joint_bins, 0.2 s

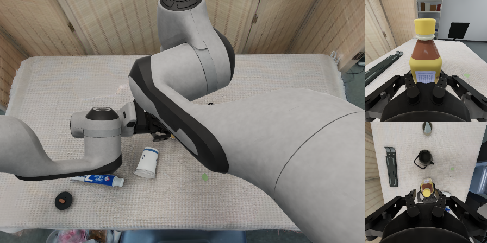R joints 0 5 21 -116 -1 121 67, 535 -51 265, 1 1 -100, -100 2 -1, 56. L joints 45 47 -58 -127 -69 151 101, 529 -22 96, 14 -91 -39, -99 -15 1, 60. Camera 209 -41 855, 39 -1 -92, -6 -100 -2

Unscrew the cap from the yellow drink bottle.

128 127 128 127 129 129 128 169 128 129 128 129 128 128 128 60
